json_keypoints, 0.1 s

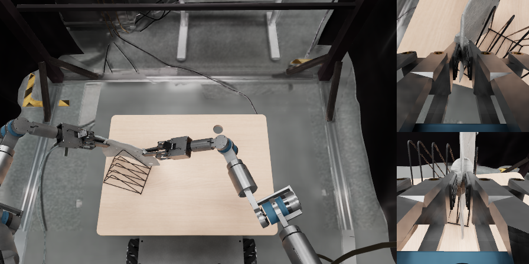R 550 181 179, 8 87 -49, 100 -10 -1, 9. L 591 363 183, 15 -56 -81, -97 -26 0, 9. Camera 71 -50 1419, 42 1 -91, 0 -100 -1
{"right": {"points": [540.0, 76.9, 238.4, 535.1, 182.4, 179.5, 564.0, 179.6, 179.2]}, "left": {"points": [572.6, 430.3, 280.5, 576.6, 359.0, 183.0, 604.5, 366.4, 183.0]}}

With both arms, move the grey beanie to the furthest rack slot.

{"right": {"points": [540.0, 77.1, 236.8, 537.8, 182.1, 177.5, 561.4, 179.8, 177.3]}, "left": {"points": [572.3, 430.5, 278.3, 579.5, 359.8, 180.9, 601.5, 365.7, 180.9]}}
